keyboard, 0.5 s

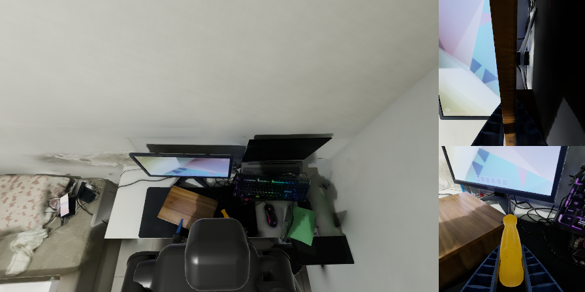R 52 1119 132, -47 27 84, 87 0 49, 26. L -222 1165 139, 14 0 99, 0 100 0, 11. Camera 1239, 0 87 49, 100 0 0

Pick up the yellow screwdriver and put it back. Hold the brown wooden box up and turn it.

R> d6 f26 s7 i1 e5 x26 L> x11
